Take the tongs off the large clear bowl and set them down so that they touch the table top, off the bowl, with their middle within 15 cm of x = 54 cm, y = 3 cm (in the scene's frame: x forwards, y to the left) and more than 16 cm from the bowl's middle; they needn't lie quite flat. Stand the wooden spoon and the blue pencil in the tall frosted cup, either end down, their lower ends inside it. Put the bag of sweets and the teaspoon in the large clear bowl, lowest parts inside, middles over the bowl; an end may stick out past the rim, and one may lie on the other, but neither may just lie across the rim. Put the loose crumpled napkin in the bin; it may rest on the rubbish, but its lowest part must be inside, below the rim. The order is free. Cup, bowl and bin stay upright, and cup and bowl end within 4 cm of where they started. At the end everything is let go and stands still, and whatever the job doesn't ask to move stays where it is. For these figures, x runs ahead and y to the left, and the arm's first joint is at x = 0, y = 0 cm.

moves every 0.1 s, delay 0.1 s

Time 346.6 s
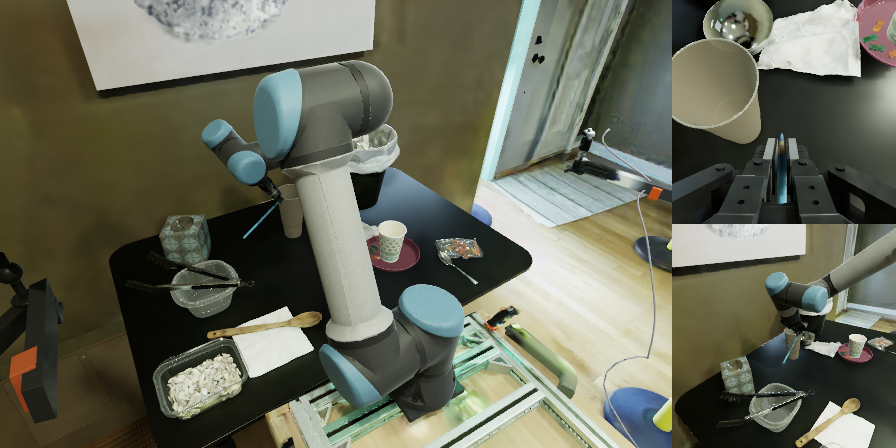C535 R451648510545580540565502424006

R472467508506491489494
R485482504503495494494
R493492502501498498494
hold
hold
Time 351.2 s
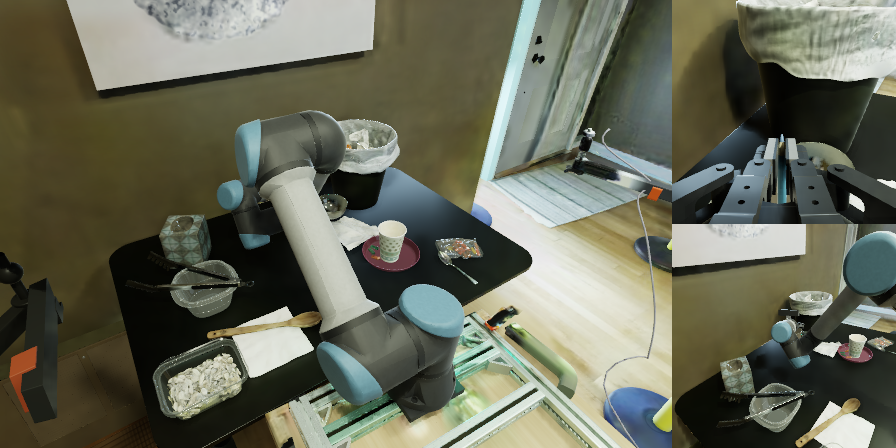C535 R466660542552529580584499446006

R499512500
R499507500501500500516
R499503500501500500516
R500500499501500500516
R500500499500500501506
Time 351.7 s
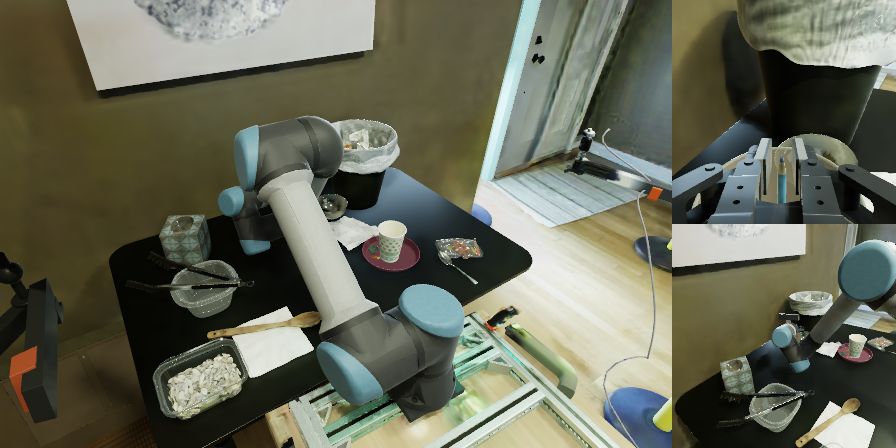C535 R466662542552529580584500446021

hold
hold
hold
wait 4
R498488497
R495476493
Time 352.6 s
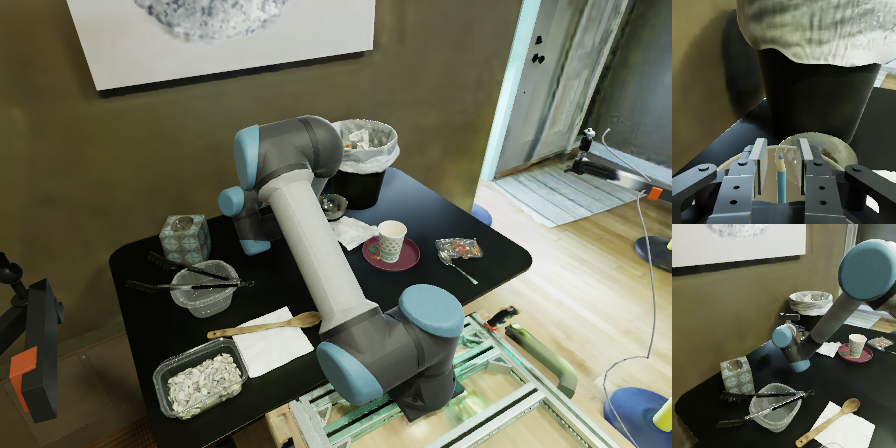C535 R465660541552529580584500446021

R494462491499498499540
R494458492497496498540
R497459496495494497540
R498463498494493497540
R500478500496495498538
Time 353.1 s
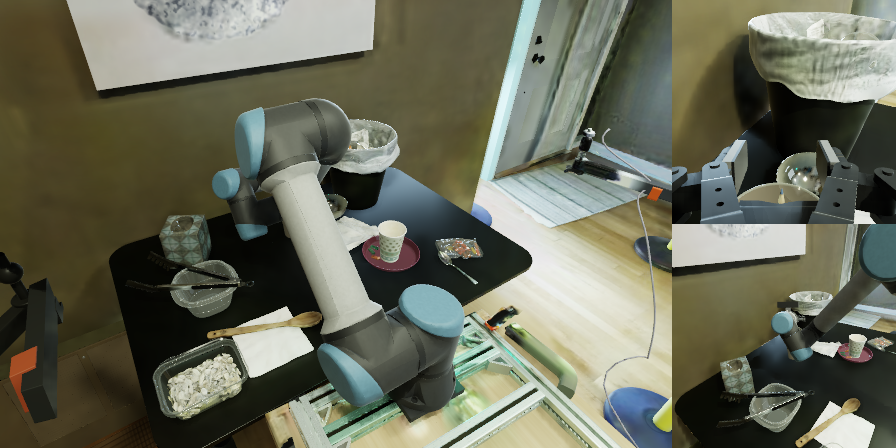C535 R463643539547532582588494452066

R500490500498498499525
R501500501500500500513
hold
hold
hold
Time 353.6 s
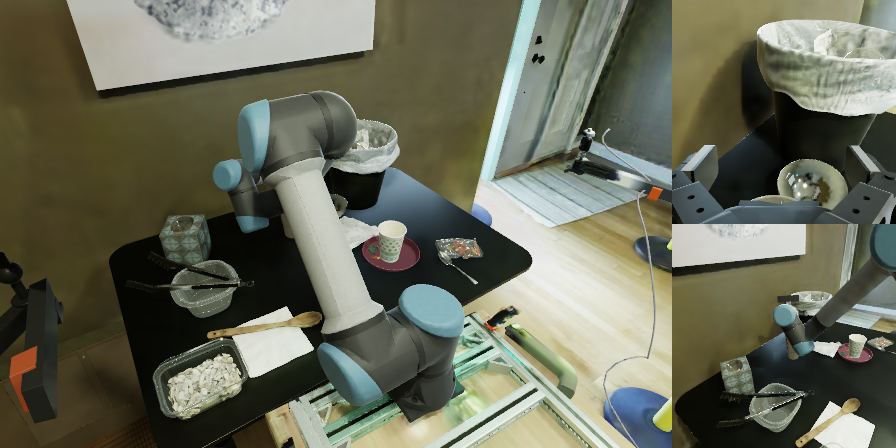C535 R463642539546533582588494453085

hold
R498502500498498499500
R488506498493494496500
R475512494486488492500
R461518488480482488500
R451524480475476486500
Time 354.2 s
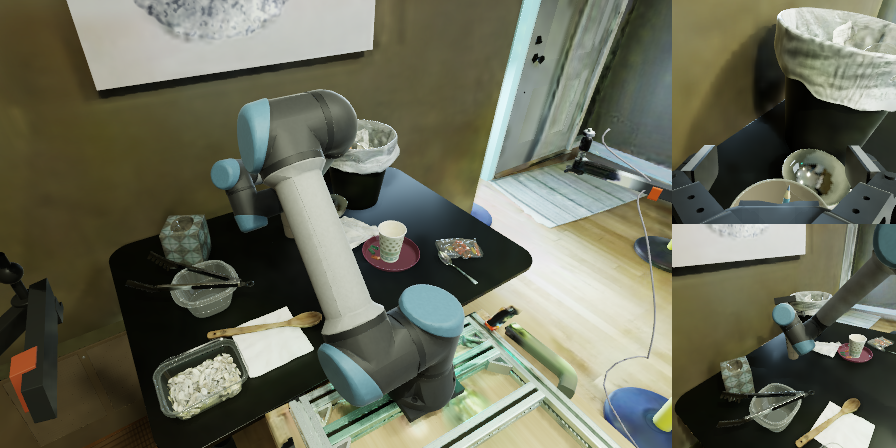C535 R454647536537544582593476471085

R443529470471471484500
R440533458467466482500
R439536444465462481500
R442537430464460482500
R447535417464459484500
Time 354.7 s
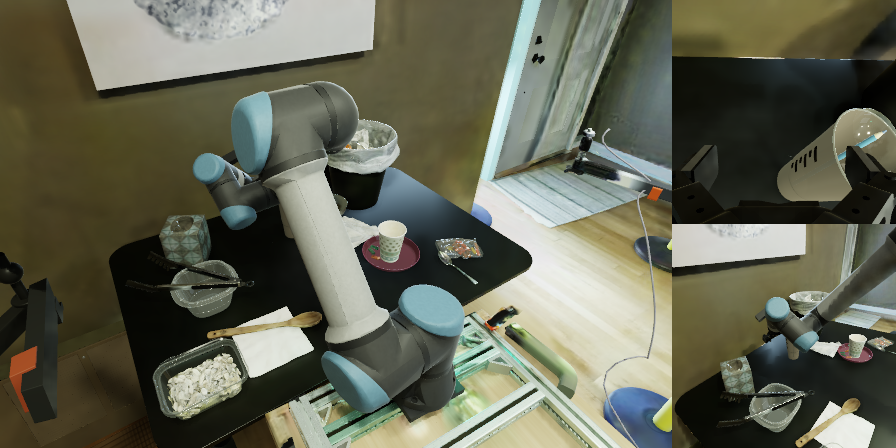C535 R427664513512578562578454542085

R455531408465459487500
R463524403467460489500
R471518402469463492500
R479512406471467494500
R486507415474472496500
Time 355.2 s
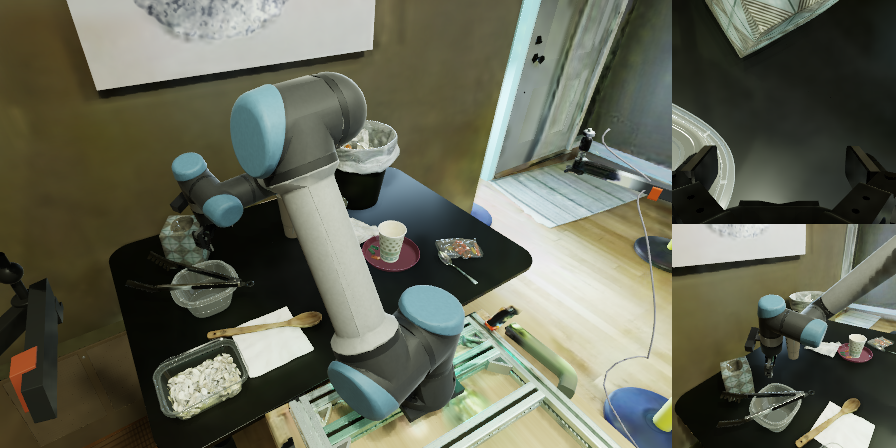C535 R414673474501597523535478591085

R491502428479477498500
R495499445485483499500
R497498465491489500500
R499498484496495500500
R499499495
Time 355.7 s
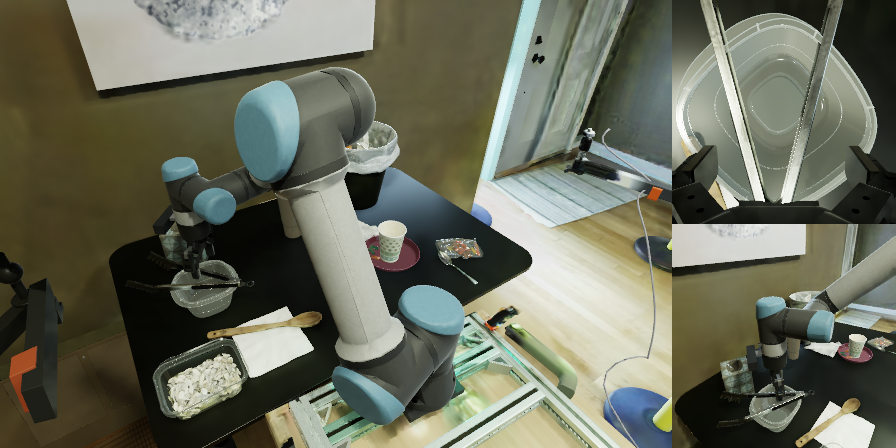C535 R411674452500600500511500599085

hold
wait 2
R496504499
R493510498500501500500
R492511499
R495512499
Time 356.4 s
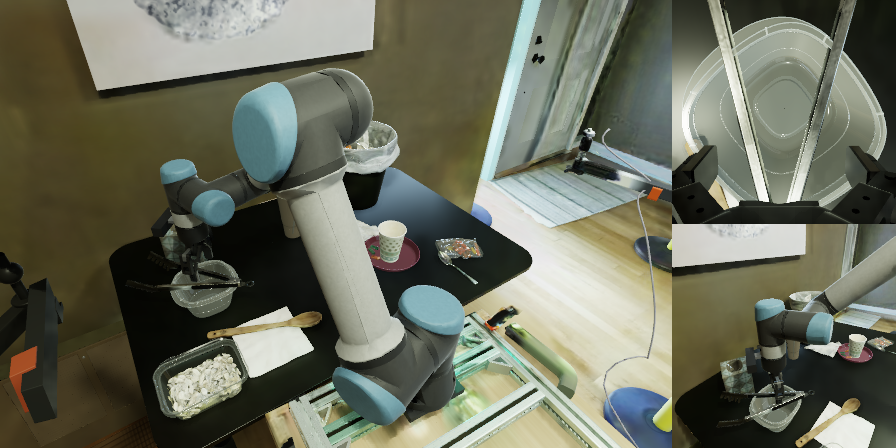C535 R410676451500600500512500599085

R498513500
R499517500
R499518500
R500516500
R500513499
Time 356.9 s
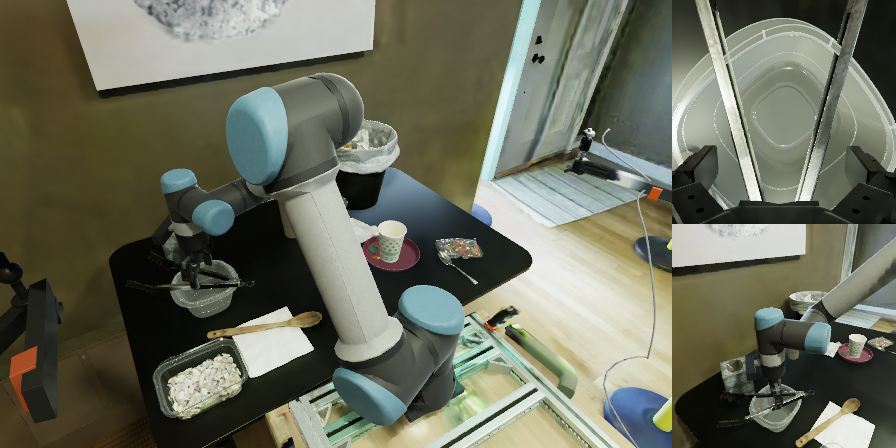C535 R409683451500600500512500599085

R500508499
R500506500
R501503500500500500460
R500501500500500500460
R500500500500500500460
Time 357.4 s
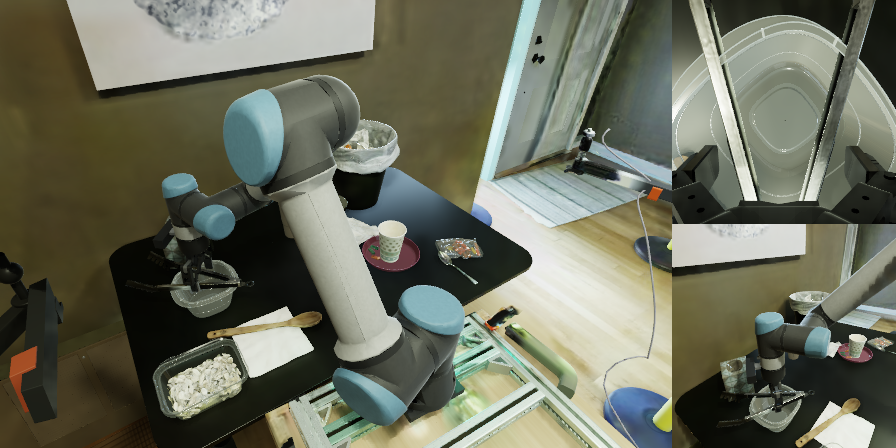C535 R409684451500600500512500599061

R500498500500500500460
R501499500500500500460
R501500499499500500460
R506484503499501500464
R511468507500502500473
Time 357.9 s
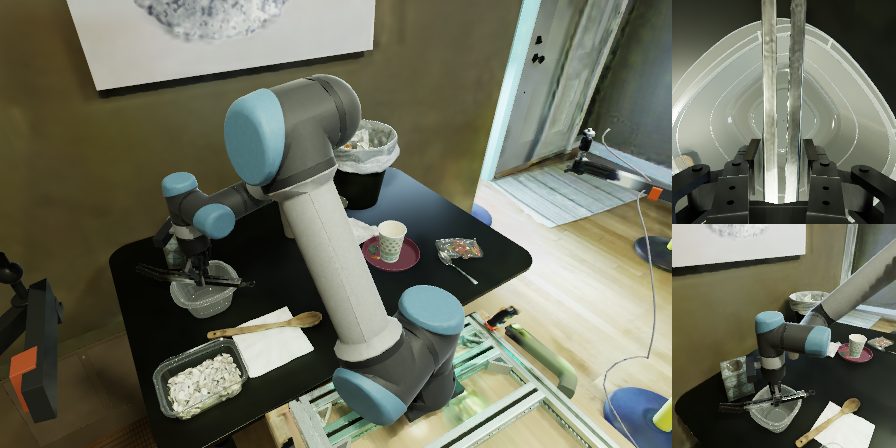C535 R410680452500600500512500599027

R525458518500504501473
R534460525501506502473
R542462530500507502490
R542462530501507502490
R542462530500507502490
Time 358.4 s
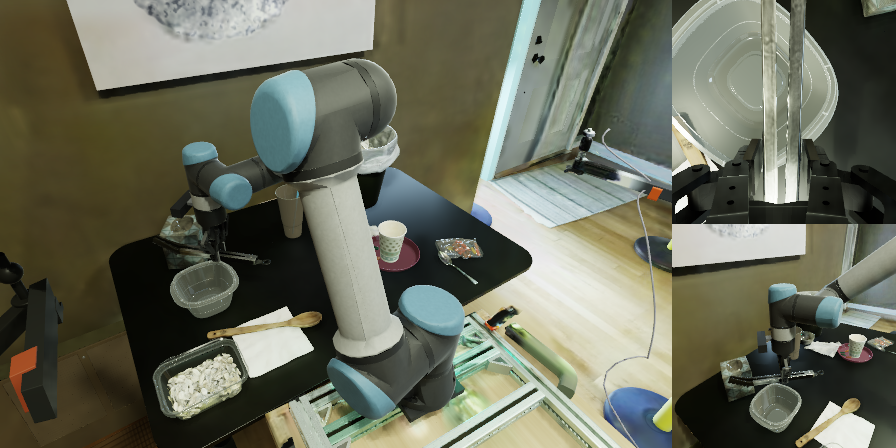C535 R426663463497600500521500598027

R542462530501507502490
R537466527500507501490
R533471524501506501490
R519483514500503501490
R508492506
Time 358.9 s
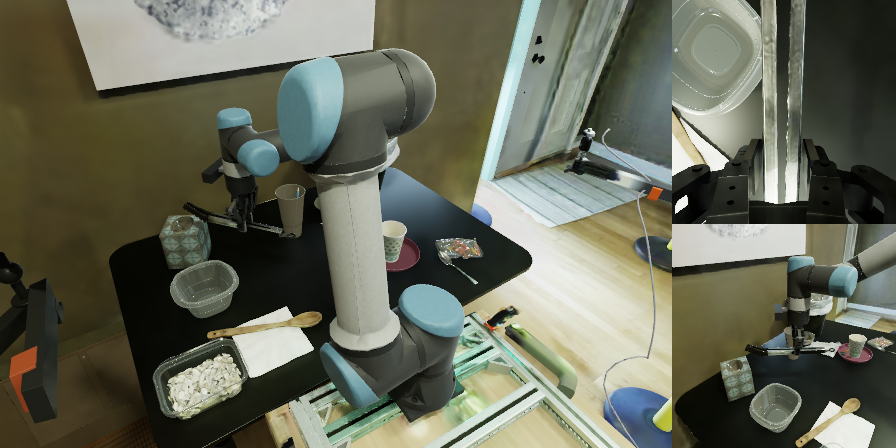C535 R440650473496600501529500596027

hold
hold
hold
R504510506500501500490
R514538518501503501490
R528570529501505501490
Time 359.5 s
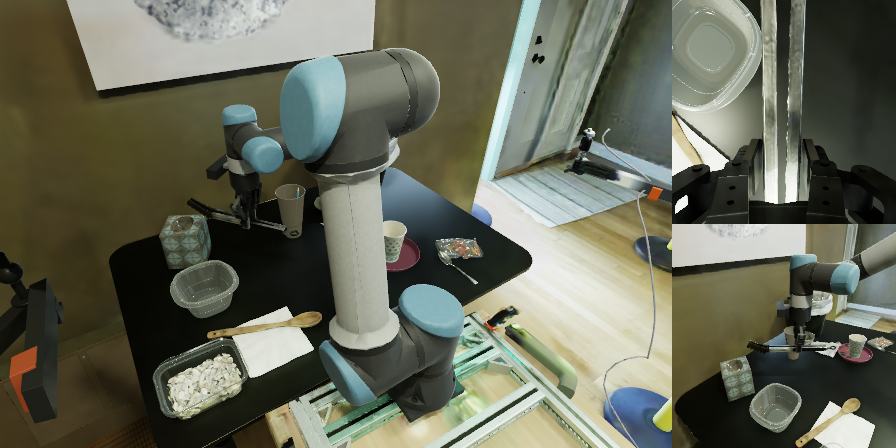C535 R443658477495600502531500595027

R540590531500506501490
R542585523499505501490
R532561513500504501490
R516529504
R505509500
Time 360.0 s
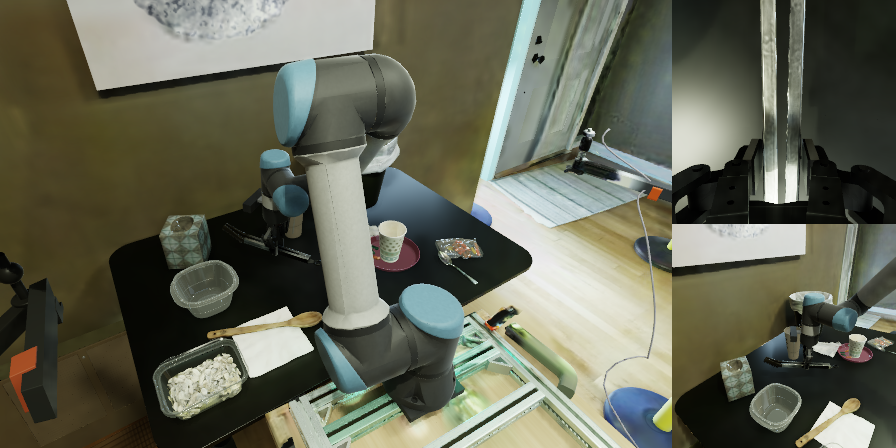C535 R456685485493600503537500593027

R501502499
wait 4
R500507500
R500513500
R500517500
R500517500
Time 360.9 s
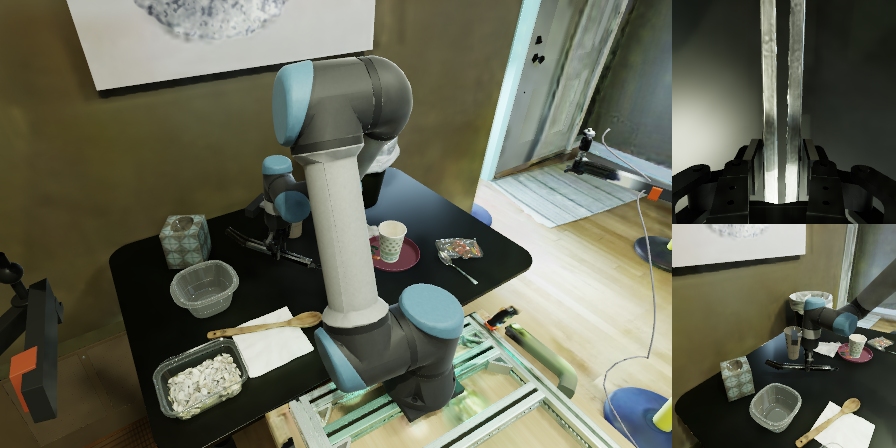C535 R456689485494600503537500593027

R500514500
R500514500
R500514500
R500517500
R500517499
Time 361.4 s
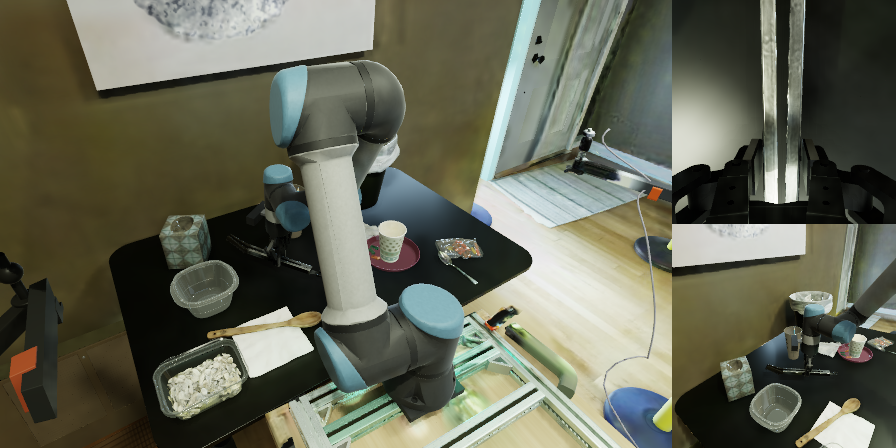C535 R456695485494600503537500593027

R500514499
R500510500
R500506500
R500504500500500500540
R500501500500500500540
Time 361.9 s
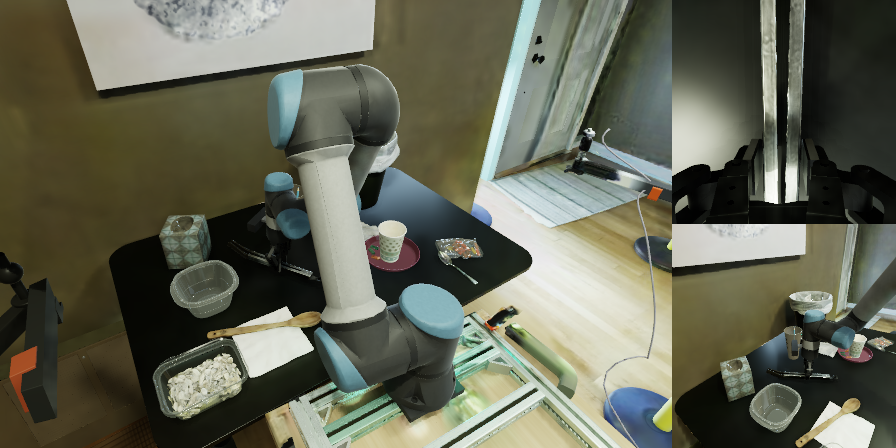C535 R456700484494600503537500593031

R500500500500500500540
R500500500500500500540
R500500501500500500537
R500500501500500500524
R500500501500500500512
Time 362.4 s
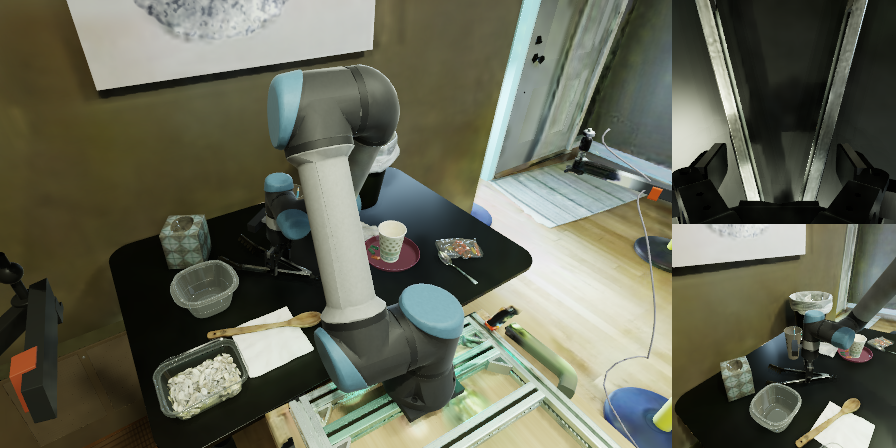C535 R456700484494600503537500593084

hold
hold
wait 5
R501485500
R502470501500498500500
R514459509500492500483
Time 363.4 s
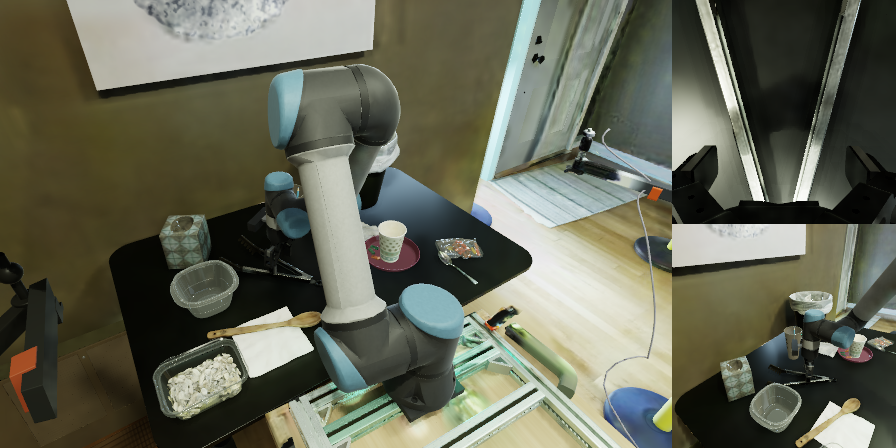C535 R457694485494600502536500593084

R525460516500487499483
R531465520500485499484
R529470518501486499500
R517482512501491500500
R507491505501496500500
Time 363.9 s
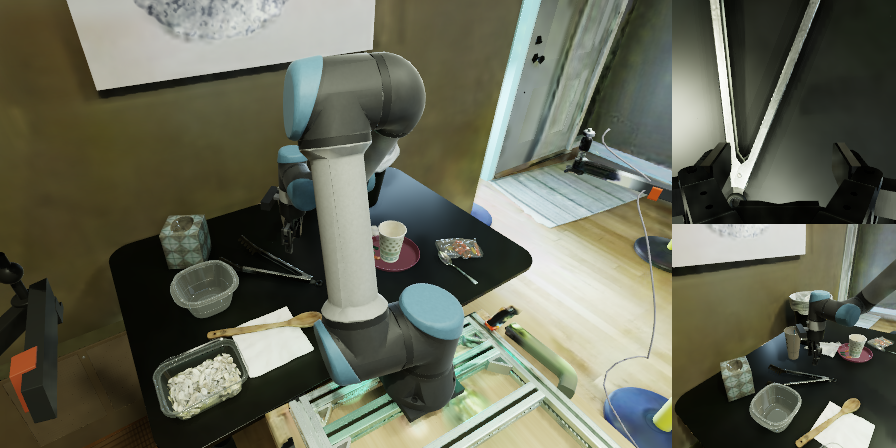C535 R468682491495600501517500598068

R499498501
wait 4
R501499501
R506501505500497500500
R513504511501492499500
R520507517501487499500
R526510521501484499500
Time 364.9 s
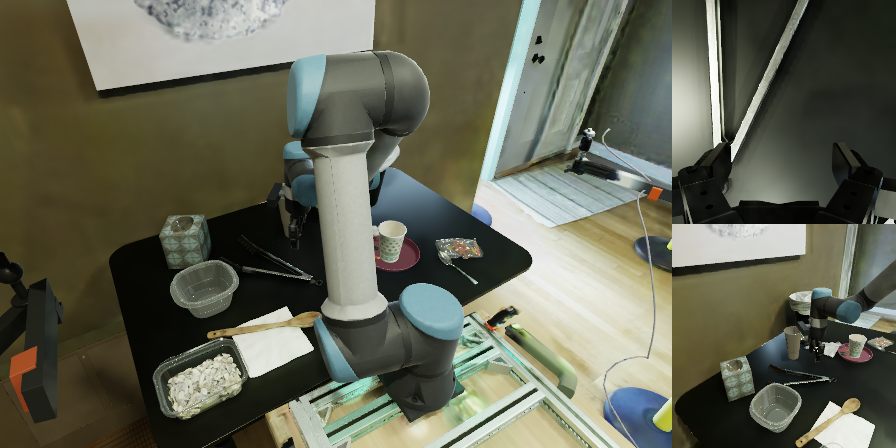C535 R473683496495600502506499600068

R531512524500482499500
R536513525500480498500
R539514526500479498500
R541515525500478498500
R542516524500478498500
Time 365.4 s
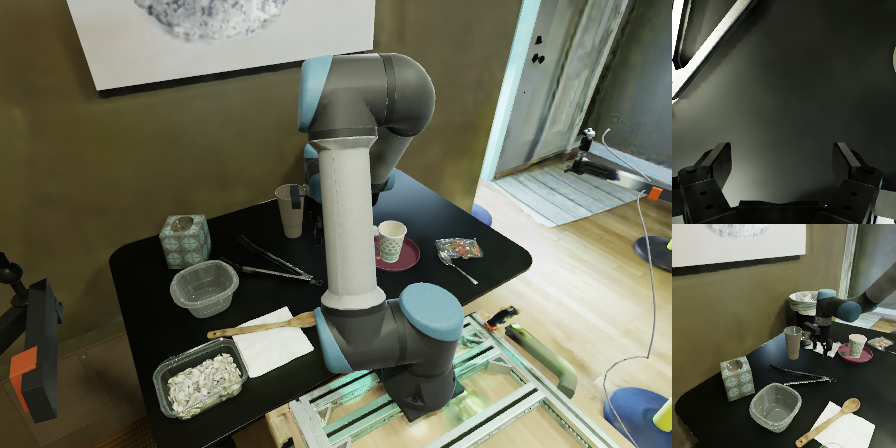C535 R488688506497600501477498597068

R541515522500478498500
R540514519500480498500
R536513516499482499500
R531512513499486499500
R523509510499489499500
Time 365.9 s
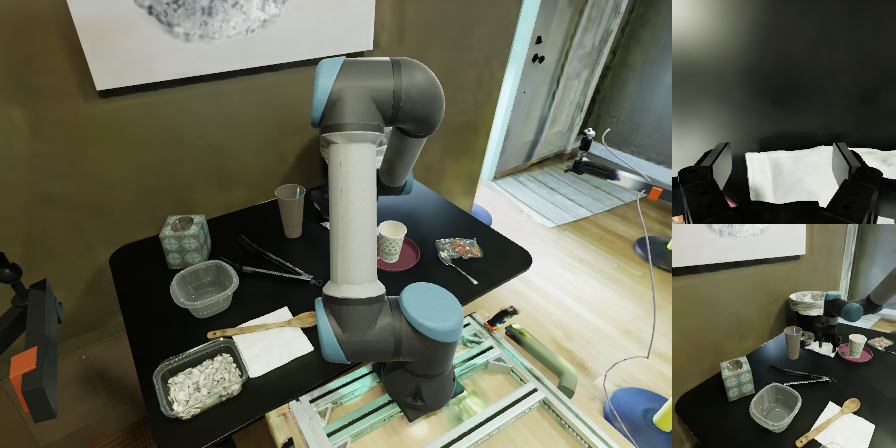C535 R504693514499600500449500586068

R514506505500493499500
R507503502500497500500
R503503500
R501503499
R501502499
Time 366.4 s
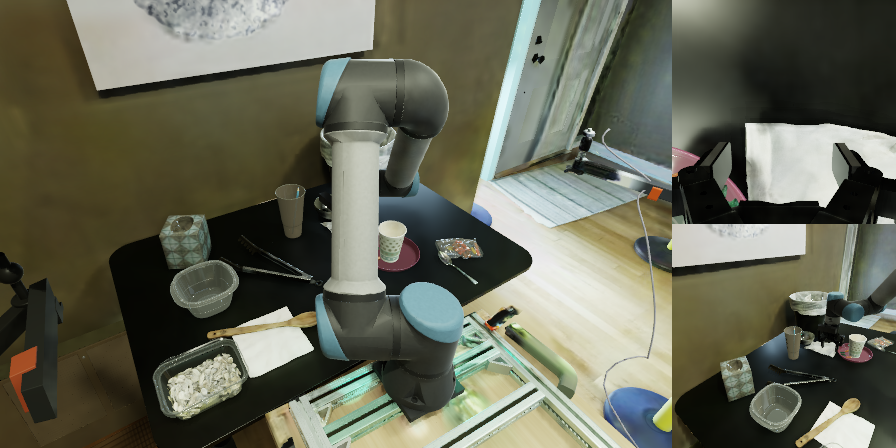C535 R508695516500600500444500583068

R501502499
R501502499
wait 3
R501507500
R501513500500499500500
R501517500
R501516500
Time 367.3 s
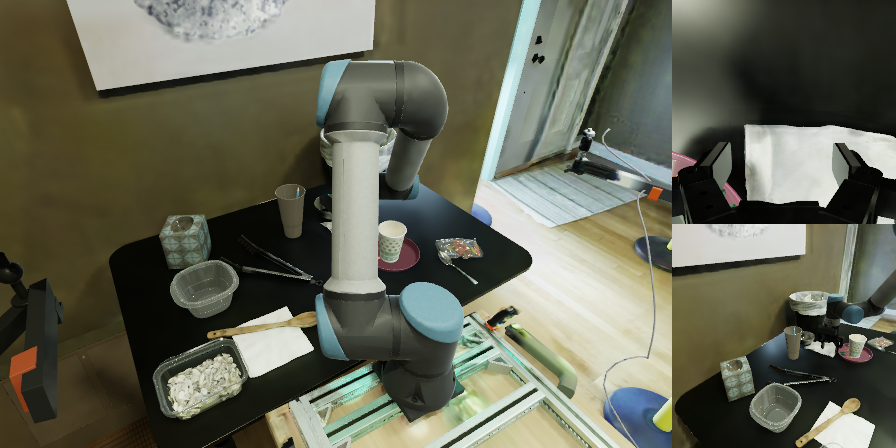C535 R508698516500600500443500582068

R502516500499499500500
R502513499
R501510500
R500508501
R500506501
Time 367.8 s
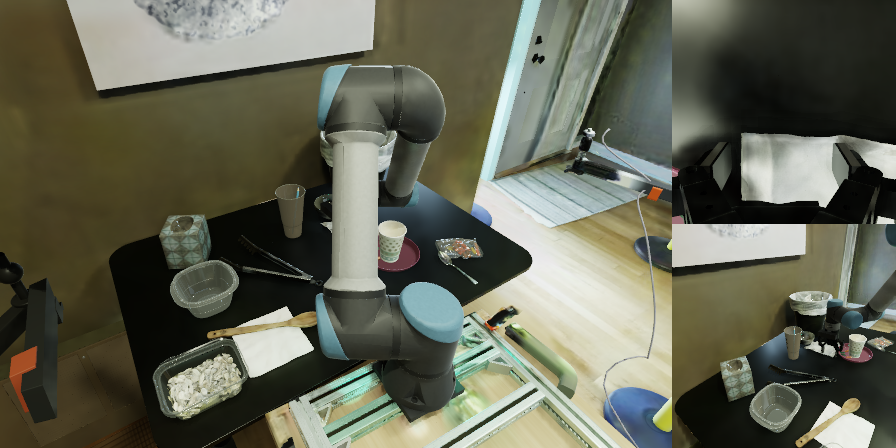C535 R509704516500600499443501582068

R500504501
R500501501501500500460
R500501501501500500460
R500500500500500500460
R500500500500500500460
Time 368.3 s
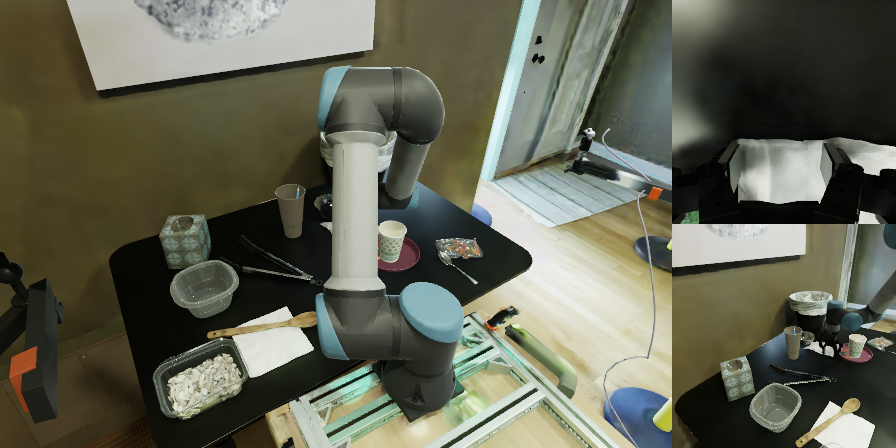C535 R509705516500600500443500582039

R500498499500500500461
R500499500500500500461
R500499500500500500461
hold
hold
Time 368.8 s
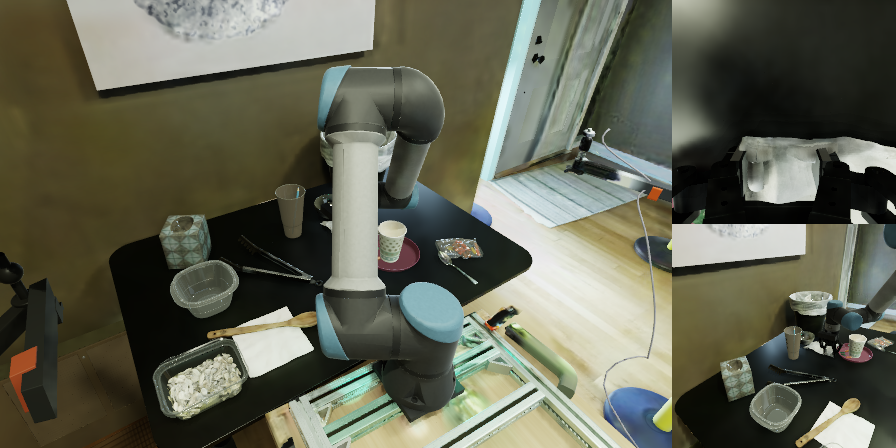C535 R509705516500600500443500582039

hold
hold
R495486507
R489473515
R488452519
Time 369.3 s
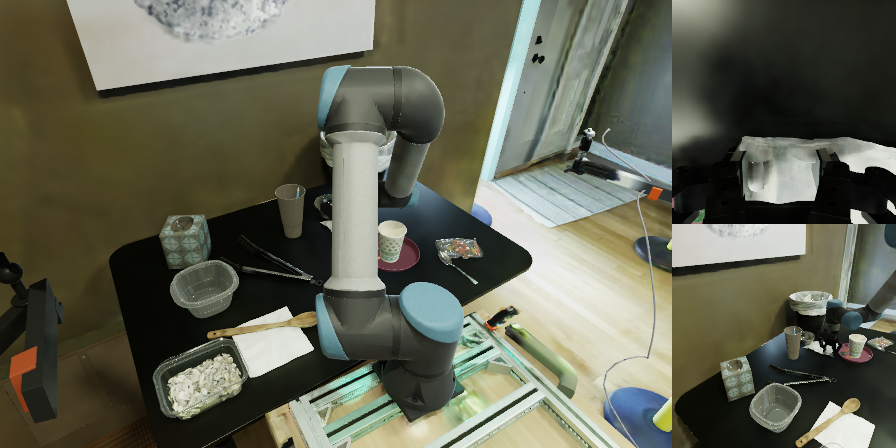C535 R507701518500600499443500582039

R491442517
R497433512502500500490
R500432510503500500490
R501431507504500500490
R502431508503500500490
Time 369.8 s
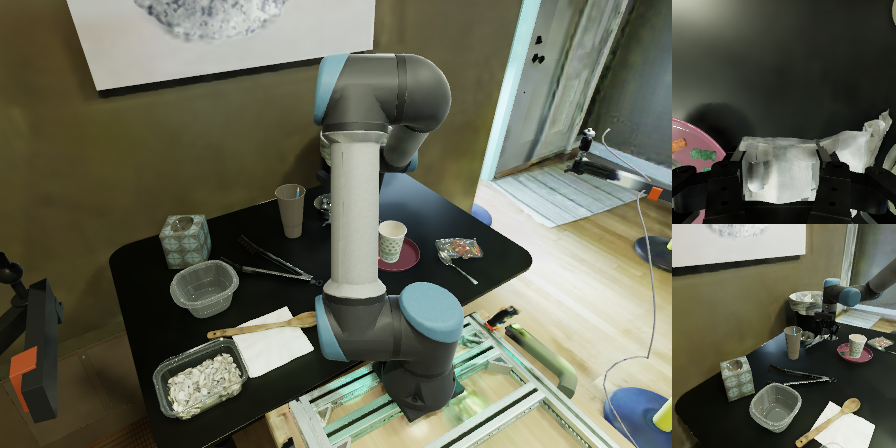C535 R506670523500600502443498582039

R502431507503500500490
R503430508
R503430507503500500490
R503431507503500500490
R503431507503500500490
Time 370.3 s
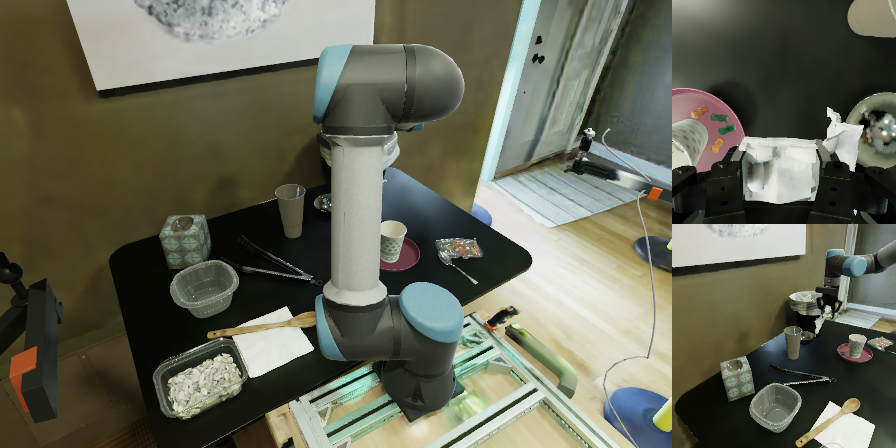C535 R507640526500600505443496582039

R503431507503499501490
R503430507503499501490
R503430506503500500490
R502431511503500500490
R502433515503500500490
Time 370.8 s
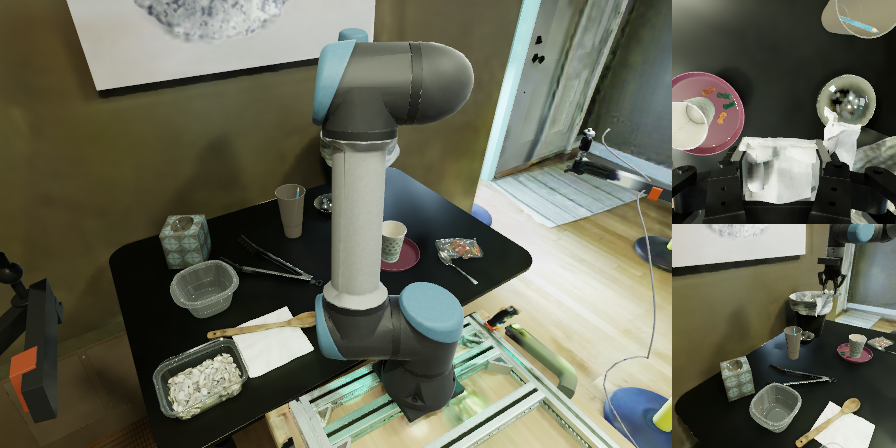C535 R508613529499600508443493582039

R501439529504500501490
R501446539504500500490
R500454549505500500490
R499459551505500500490
R498461554505500501490
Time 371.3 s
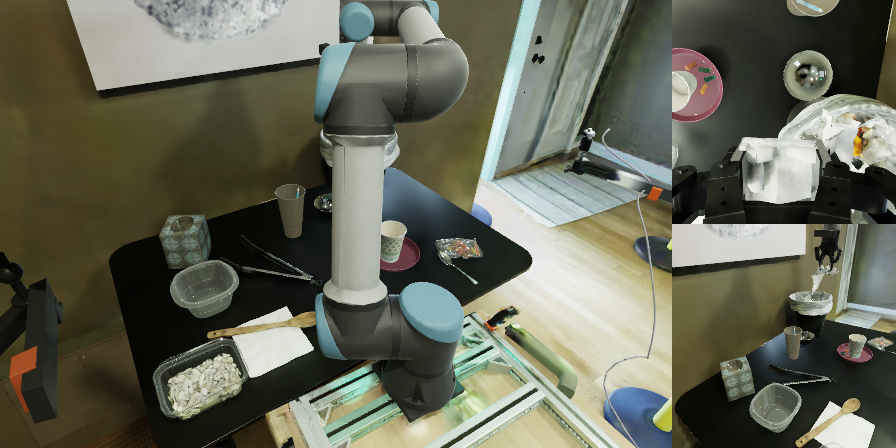C535 R509589547499599515442487581039

R498462554504500501490
R498465548504500501490
R499471541503500500490
R499483523
R500494510
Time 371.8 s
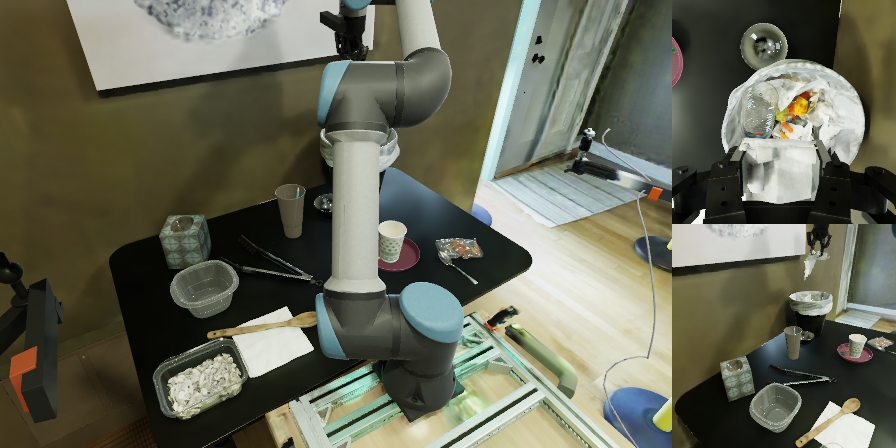C535 R508574567498598520443482580039

hold
hold
hold
hold
hold
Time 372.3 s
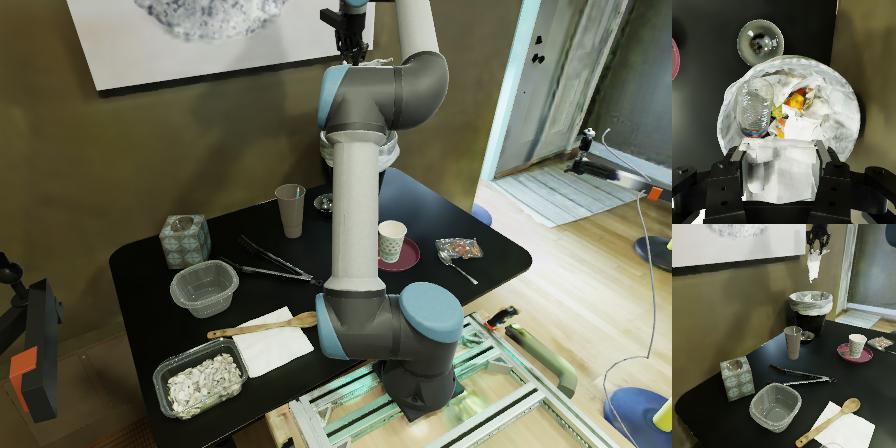C535 R508575567498598520443482580039

hold
hold
hold
hold
R499507503
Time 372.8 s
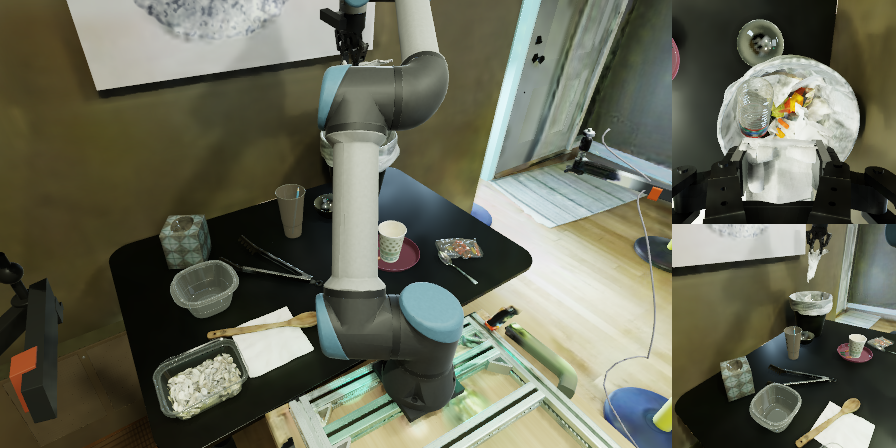C535 R508575567498598520443482580039

R499527512
R499555522
R500581528
R500598525
R500603518
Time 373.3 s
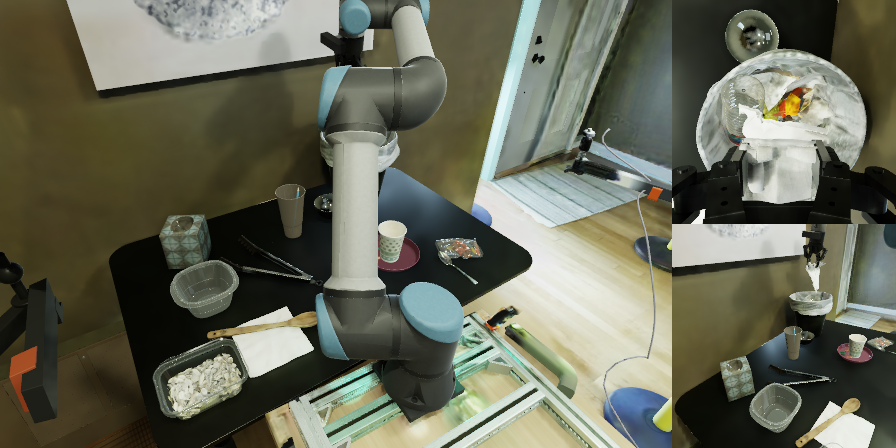C535 R508604577498598521442482580039

R499598509
R499581503
R499555499
R500527499
R500510499
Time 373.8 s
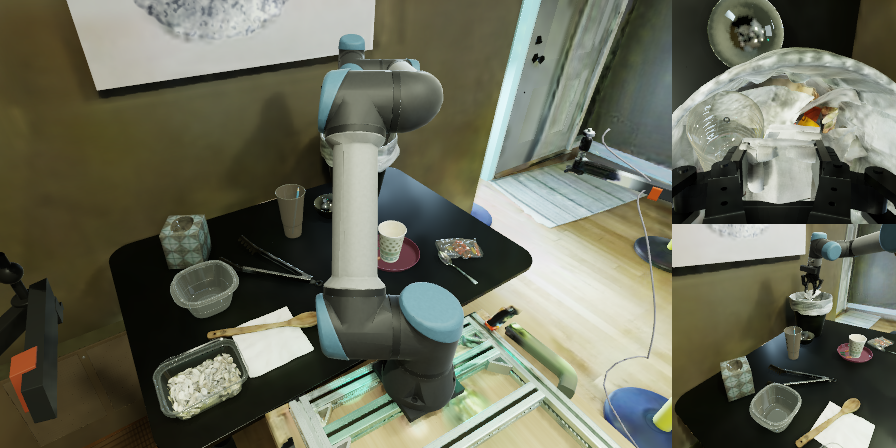C535 R508630578498598521442482580039

R500504500
R500504499
R500504499
R500503499
hold
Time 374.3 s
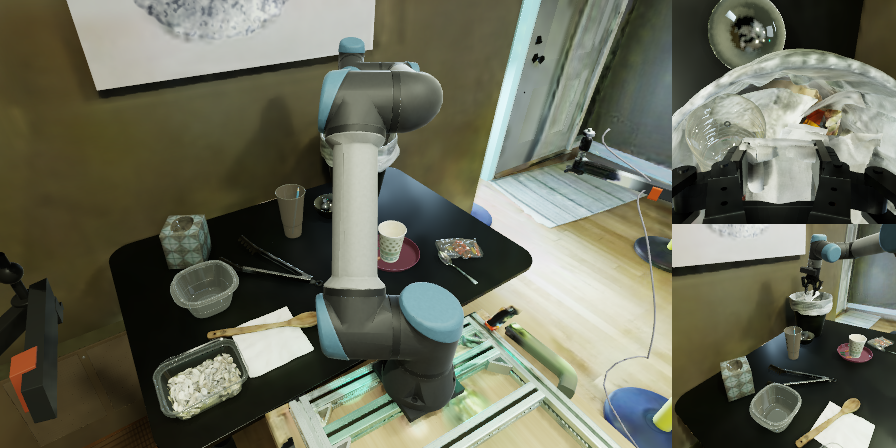C535 R508631578498598520442482580039

hold
hold
R500501500500500500531
R500501500500500500531
R500501500500500500531
R500501500500500500524
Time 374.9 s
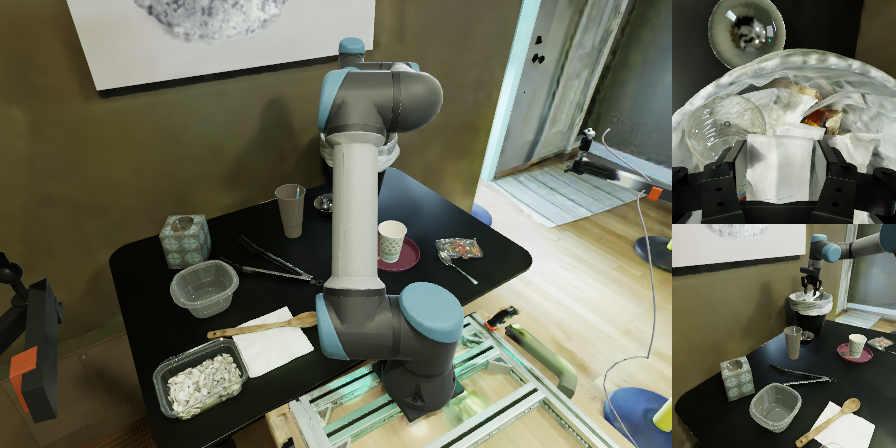C535 R508631578498598520442482580059

R500501500500500500511
hold
hold
hold
hold
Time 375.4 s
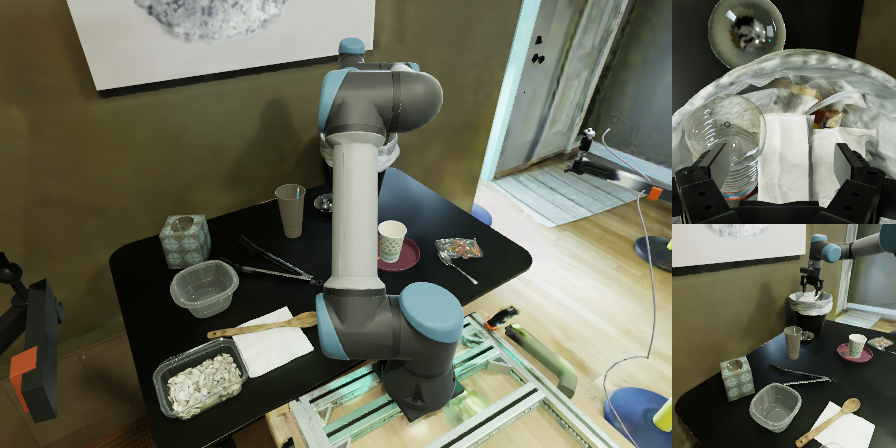C535 R508631578498598520442482580070

hold
hold
hold
R502480499500500500515
R504461498500500500515
R518449487500500500515
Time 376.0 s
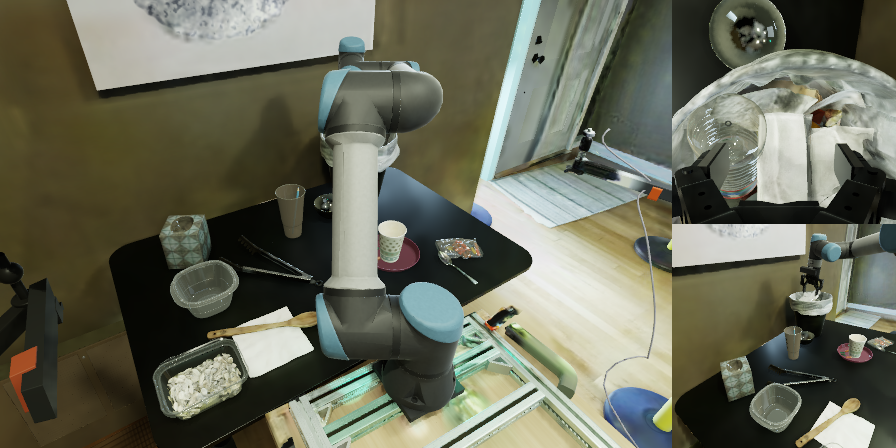C535 R508626578498598520442482580083

R532451478
R544453470
R545455470
R542459471
R537463474
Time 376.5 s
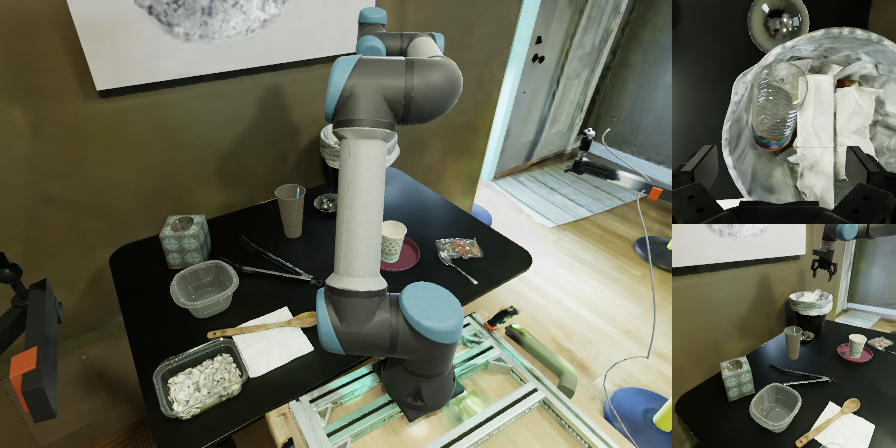C535 R526606565498598520442483580085

R522477484
R510488493
R501496499
R501496499
R501496499
R501496499
R501497499
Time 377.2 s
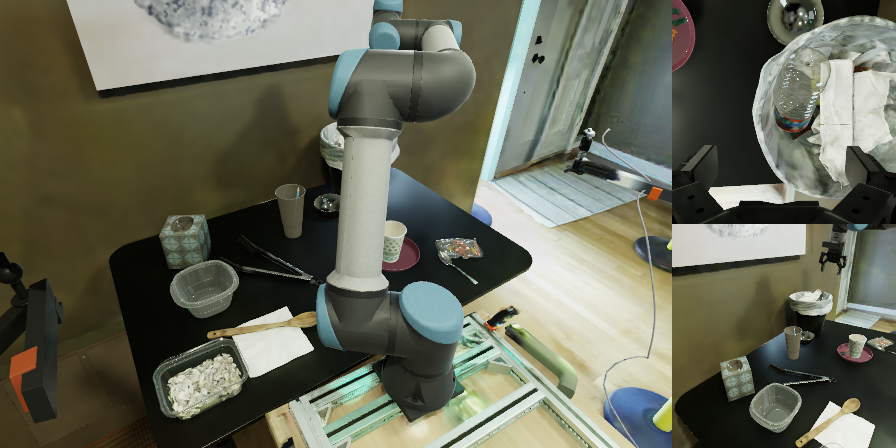C535 R530602562498598520442482580085

R501497500
R500498500
hold
hold
hold
